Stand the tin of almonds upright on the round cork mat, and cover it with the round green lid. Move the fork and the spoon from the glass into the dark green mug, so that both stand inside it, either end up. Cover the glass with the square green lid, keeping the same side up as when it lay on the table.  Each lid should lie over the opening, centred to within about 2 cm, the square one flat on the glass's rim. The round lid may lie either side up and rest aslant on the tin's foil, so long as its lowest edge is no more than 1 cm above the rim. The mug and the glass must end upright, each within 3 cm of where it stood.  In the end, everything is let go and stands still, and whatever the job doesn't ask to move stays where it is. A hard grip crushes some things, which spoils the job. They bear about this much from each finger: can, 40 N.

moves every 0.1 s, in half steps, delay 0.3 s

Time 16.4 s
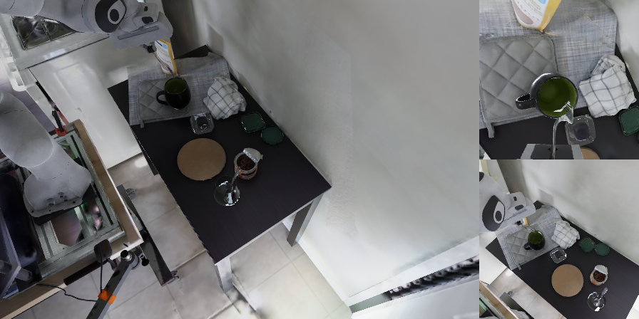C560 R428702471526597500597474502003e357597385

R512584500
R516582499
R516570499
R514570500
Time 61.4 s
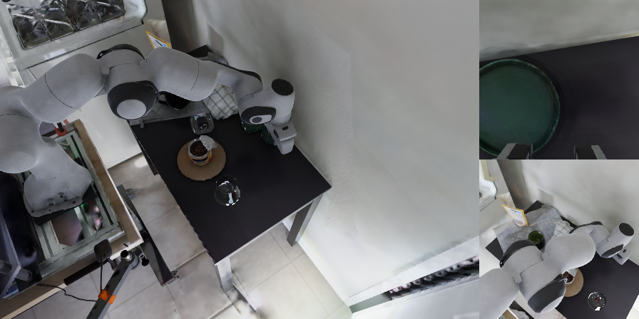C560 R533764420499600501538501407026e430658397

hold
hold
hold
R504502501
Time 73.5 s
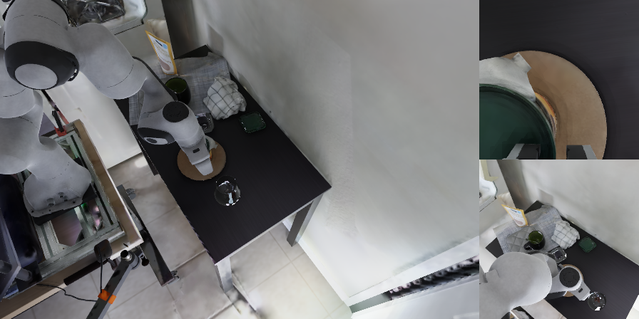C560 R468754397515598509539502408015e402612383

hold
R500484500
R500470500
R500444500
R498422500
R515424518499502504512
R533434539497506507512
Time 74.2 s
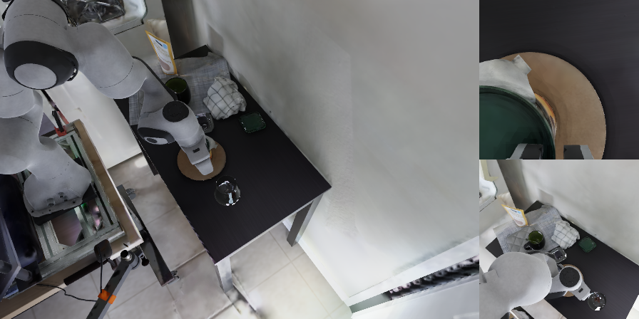C560 R468754397516598509539502408013e402612383

R540454548495508507507
R556480560493508509512
R566502560493510509512
R574518559491510509507
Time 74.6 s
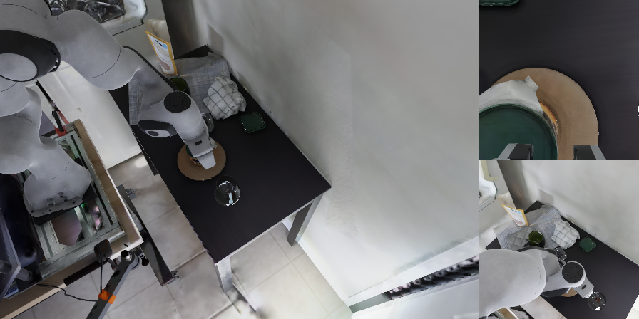C560 R471744399515598509538502407025e395608384

R563526541493508507500
R567536540491508509511
R572538543489510510512
R581536552489512510508
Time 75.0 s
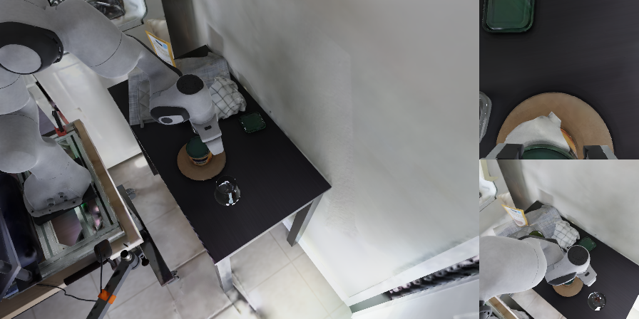C560 R479740409513599508534503406037e395609388

R567528542489508508500
R570528544489508508512
R572530545489508508512
R581530550487510508507
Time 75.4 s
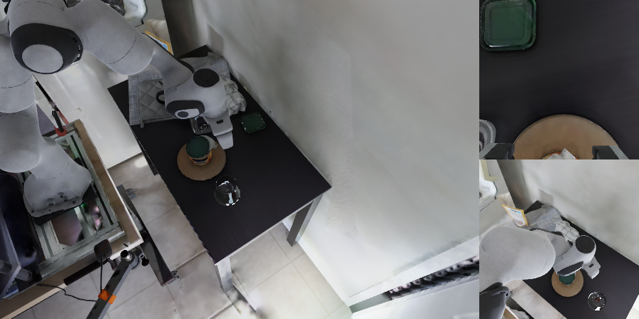C560 R487743416510599506530503405048e401614393

R567526538489508506500
R569530542487510506513
R572532543487510508514
R581534550485512508509
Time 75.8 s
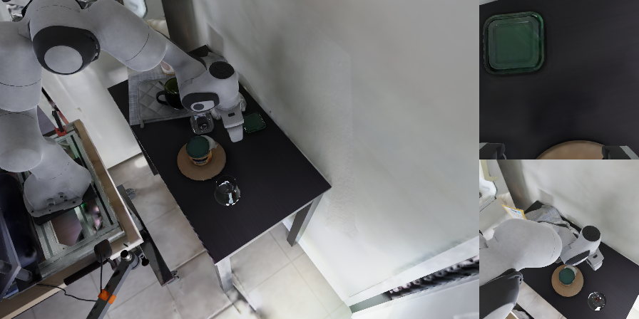C560 R495745424507600505527503404060e406619397

R568528536487510506500
R566548530486508504500
R559566525486506502500
R556578523486506502500
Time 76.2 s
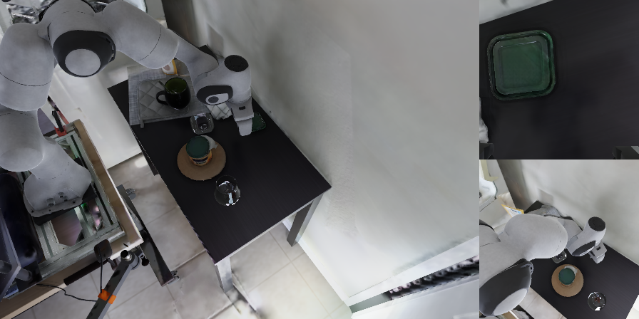C560 R502748431503600503523502403074e412626402

R548566519488506502500
R538564510488504502500
R529558504490502500500
R522550499490502500500
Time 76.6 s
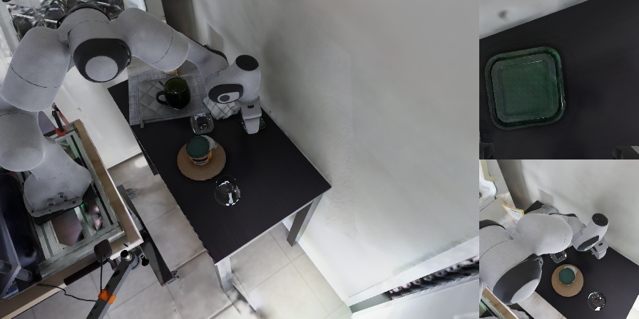C560 R508753436501600502520501402074e416634405

R518544497490502500500
R517538495492502499500
R517532495491502497500
R517530495491504497500
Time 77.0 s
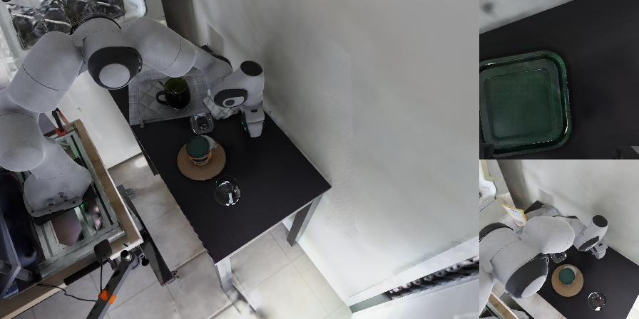C560 R511763438500600500520500402074e420643407

R518528497491504497500
R518528497493502497500
R518528497493502497500
R515524496493502497500
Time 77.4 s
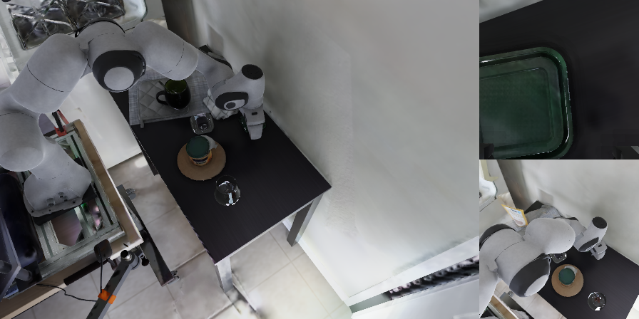C560 R511766438499600500520500402074e422646408

R515518496493502497500
R515512496493502495500
R515510496493502495500
R514508496493502497500
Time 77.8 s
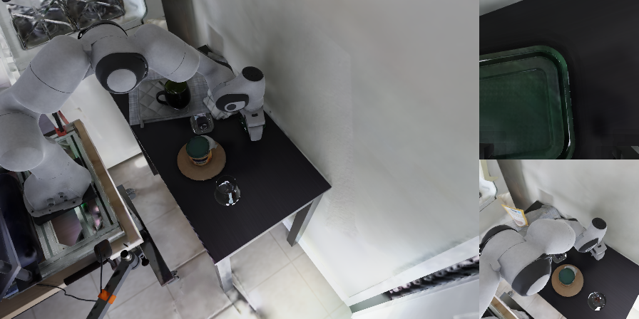C560 R511769438499600500520500402074e422648408

R514508496493502497500
R511508494493502497500
R509508494494502499500
R506504497
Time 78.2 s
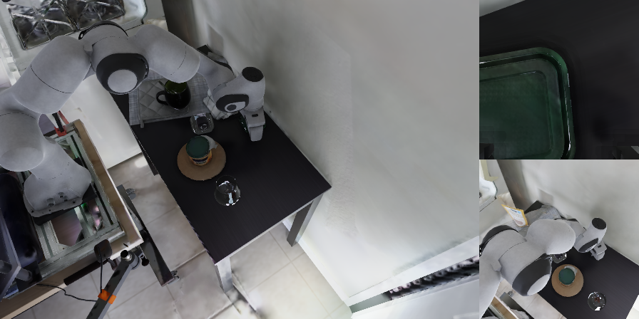C560 R512769438500600499519499402074e423648409

hold
hold
R496496501
R496496499
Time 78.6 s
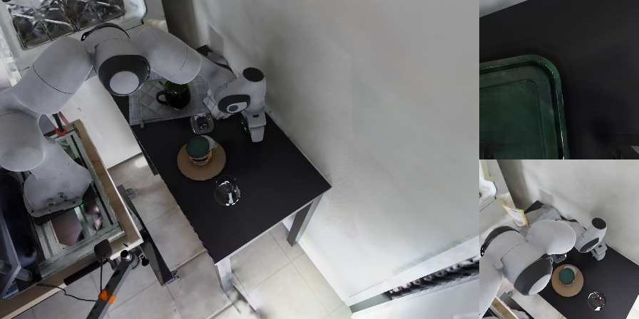C560 R514771437501600497518497402074e423650409

R496496499
R498498498
R498498498
hold
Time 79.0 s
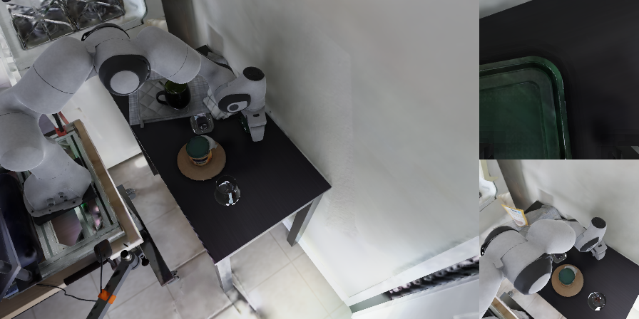C560 R514771438501600496518496402074e423650409

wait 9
R498500500
R498504498
R498506498
R498510498
R498512498
R493516469502502500500
R490520439502504500500
R489520433
R496518422502506498500
R497520415502506500500
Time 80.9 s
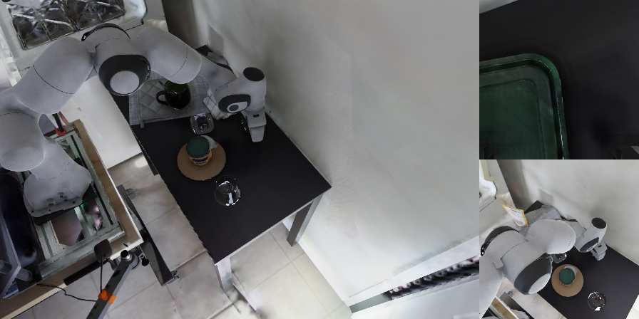C560 R513771436500600496518496402074e423650409

R500522411502506500500
R503526406502504500500
R505528404502506500500
R505528404
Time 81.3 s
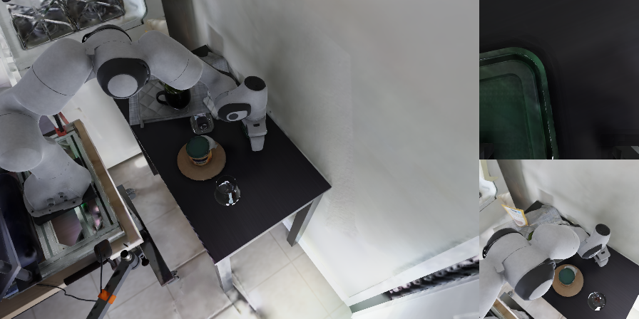C560 R514772426500600496513496401074e424649405

R506530410502506500500
R505530418
R505532430502504500500
R501528453
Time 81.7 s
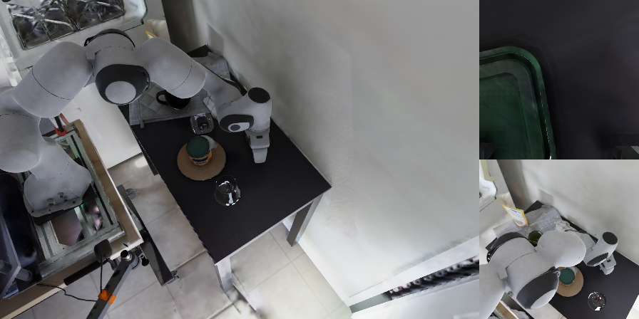C560 R517772414500600495509495401074e426648400

R500530464
R501530469504500499500
R504532471
R505532469
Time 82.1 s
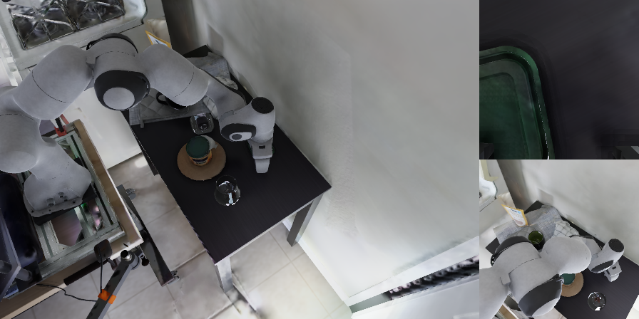C560 R519772405500600495506495400074e427648396

R505534469504500499500
R507536470
R508538472
R508540476
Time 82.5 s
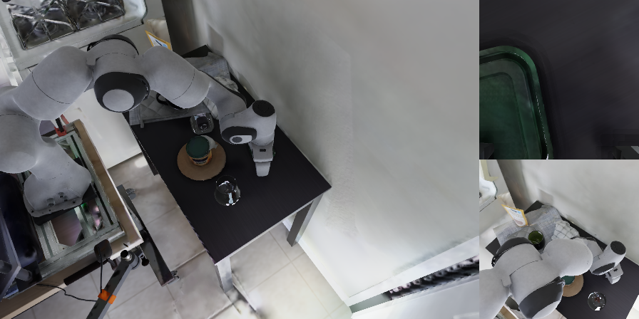C560 R519772402500600495505495400074e427648395

R507540483
R506540487
R507542491
R507544493
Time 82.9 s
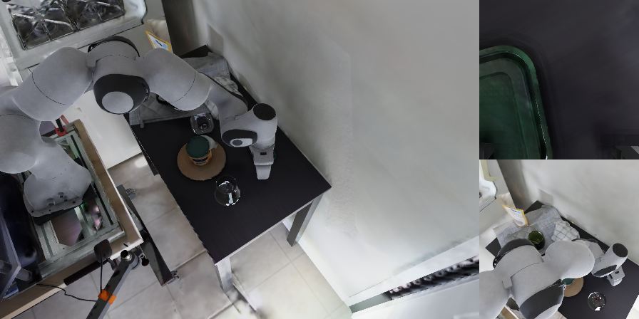C560 R520772399500600495504495400074e428648394

R500500500500500500500
hold
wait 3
R499502504
R499502504
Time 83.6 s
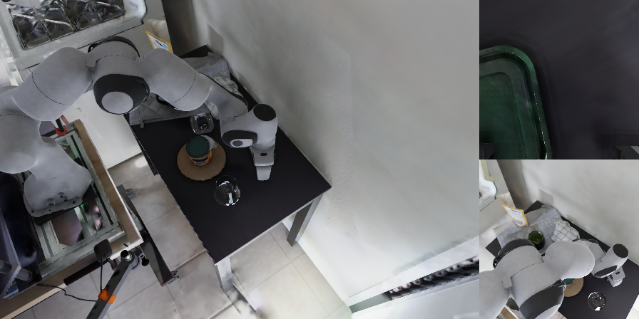C560 R520772398500600495504495400074e428648393

hold
hold
R500504498
R499504496
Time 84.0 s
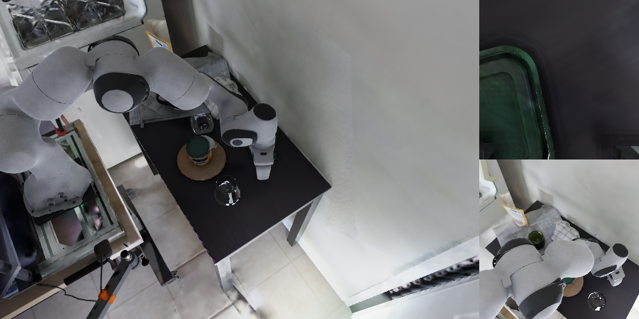C560 R520771399500600495503495400074e428648394

R500504498
hold
hold
hold
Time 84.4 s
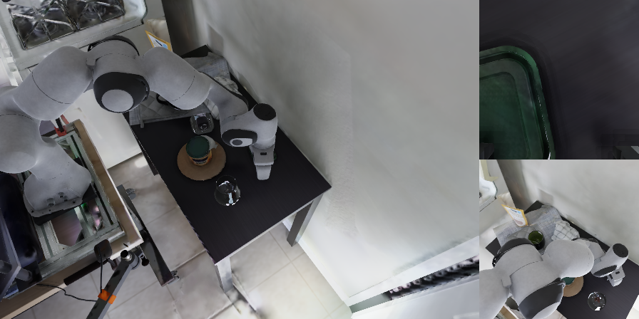C560 R520771398500600495504495400074e428648394

hold
R502506500504500499500
R502508500
R502510500
R509514470502504498500
R519516442502508498500
R521520438502508498500
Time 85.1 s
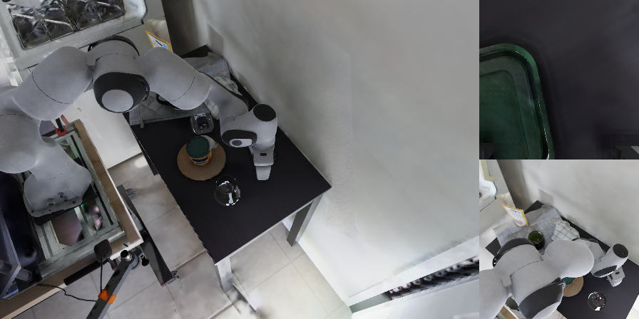C560 R519772398500600496504496400074e428648394

R524520421502508498500
R529524414502510498500
R530526408502512498500
R531528404500512500500
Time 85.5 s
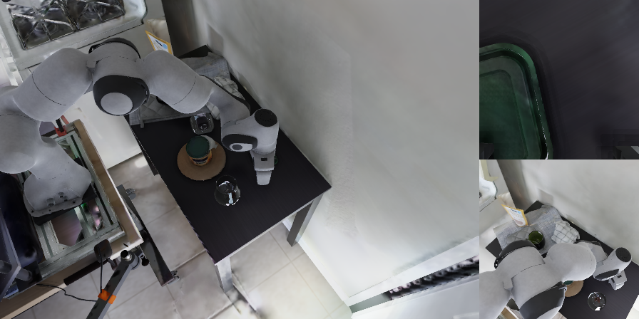C560 R520772393500600496501496400074e428649392

R531532402500512500500
R529534400500512500500
R527534401500512500500
R529534390498516502500e520556450
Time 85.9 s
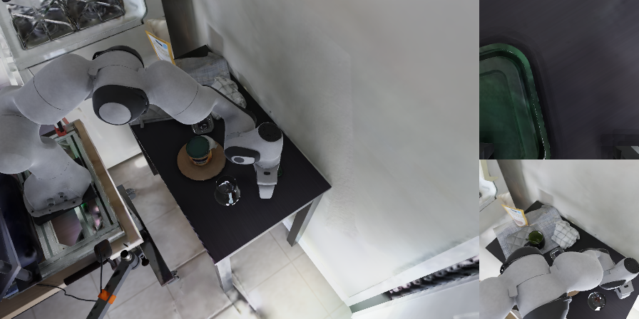C560 R523772380500600497496497400074e430650386

R536538367498518502500
R534534367500516502500
R530536382500514500500e518564445
R532538384498514500500
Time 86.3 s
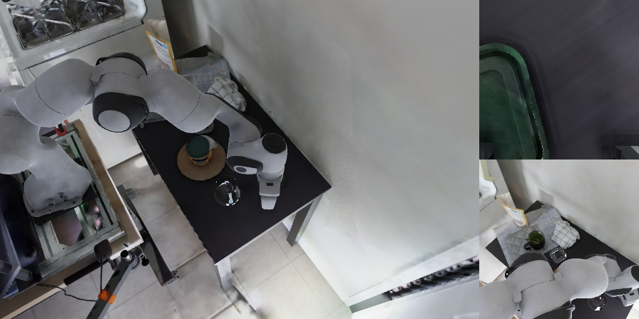C560 R526772369500600497490497401074e431652382

R527538415498510500500
R523540428498510502500
R519536438498508502500
R517536439498508502500
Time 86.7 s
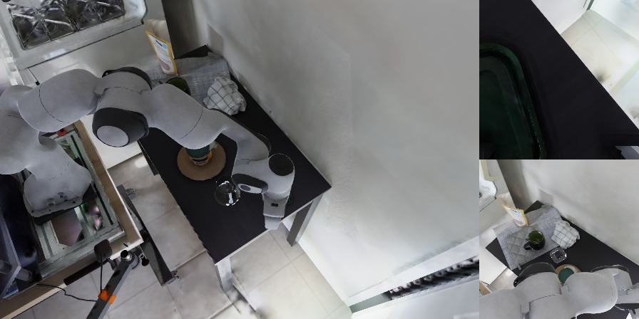C560 R529772353500600497483497401074e432656375

R512538447498506500500
R510536450498506500500
R507536454498506500500
R507534456498506502500
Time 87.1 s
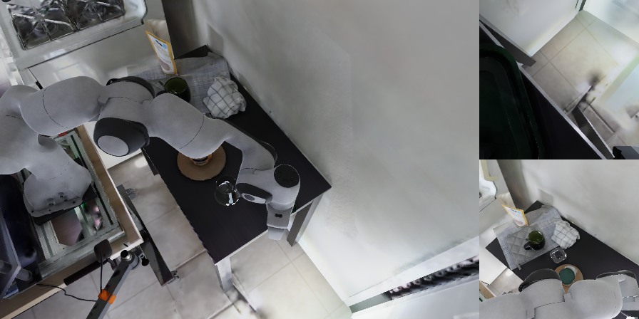C560 R532772346500600498480498402074e433660371

R505532457498506502500
R506532459496506503500
R504532461
R504534461
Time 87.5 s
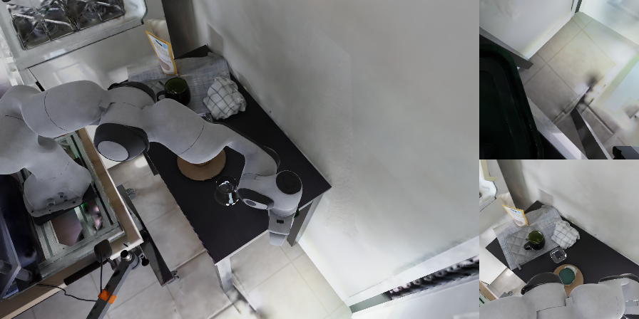C560 R533772341500600498478498402074e433662369

R504534463
R503534467
R502536471
R498534476
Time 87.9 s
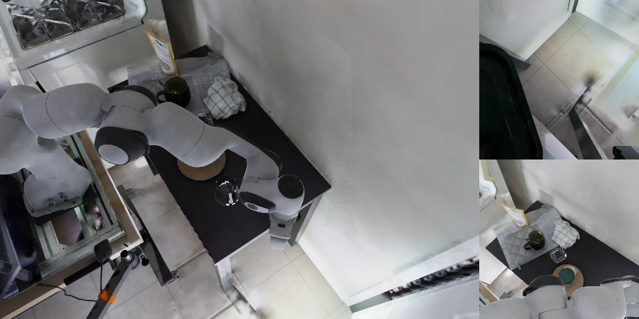C560 R534772338500600498477498403074e434663367

R499532480
R500500500500500500500
hold
hold
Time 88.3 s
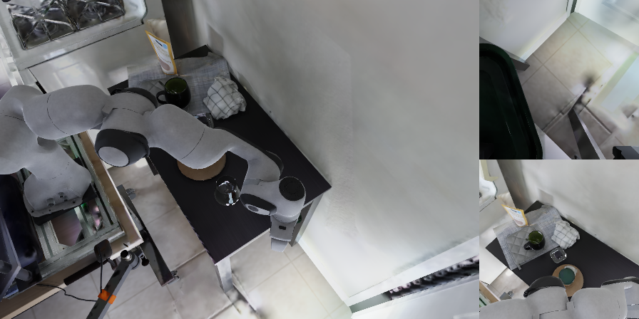C560 R534772337500600498476498403074e434664367

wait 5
R502474498
R502448498
R507440495514506498495
R511434492530512497495
R514440488544518497500
R519446481552520494500
R525456476553522492494
R527464480553522492495
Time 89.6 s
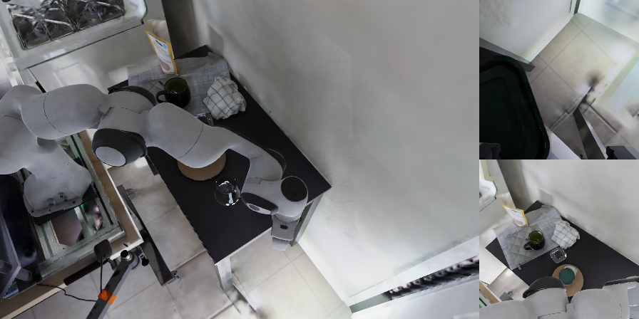C560 R535767338501600504473504404067e433662364

R530476485553520488494
R533486489550518484500
R533496493549518480495
R531500493549518478500
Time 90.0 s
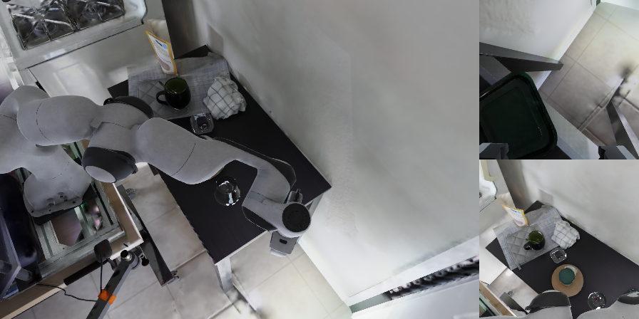C560 R537760335505595530463530412059e431662355

R529500493551518476500
R527500492551516476500
R525502490549516474495
R525504490549518474495
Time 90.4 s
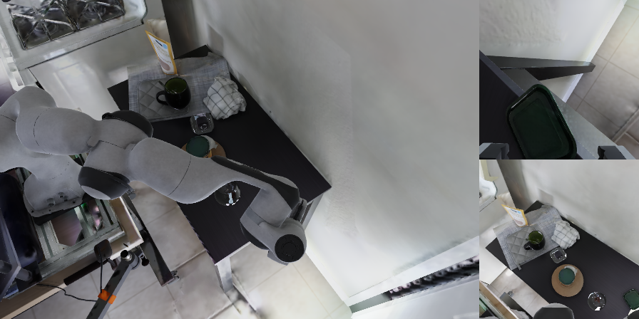C560 R540759335517584551459553426056e429667347

R525508490546518470500
R525512492545520467500
R523516492543520465496
R521520491543522463500
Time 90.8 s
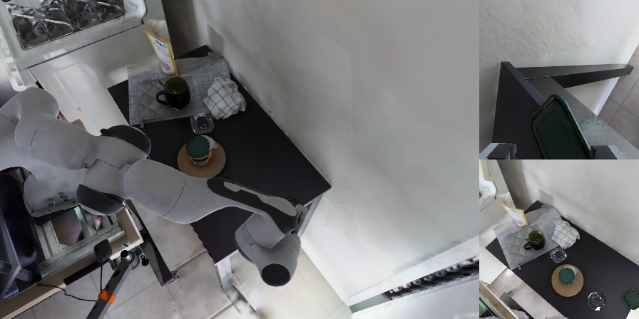C560 R542760335529569566460571442046e427672341

R519528491538524462495
R517532491535524464500
R515526492526520472500
R515522492519518477500
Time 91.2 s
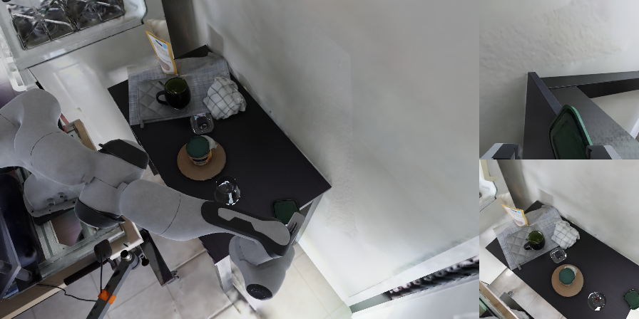C560 R544762335546545577470589466042e424680335

R515516492513514482500
R513512492511514482500
R511512492510512484500
R509514493510512484500
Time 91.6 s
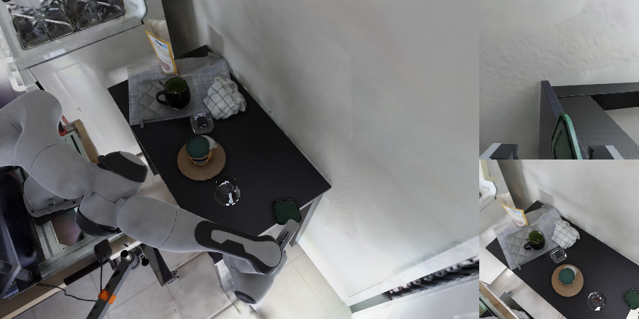C560 R544767336556528578480596480043e422687332

R509518491510512484500
R509514491508512487500
R508510489507510491500
R508504489505508493500
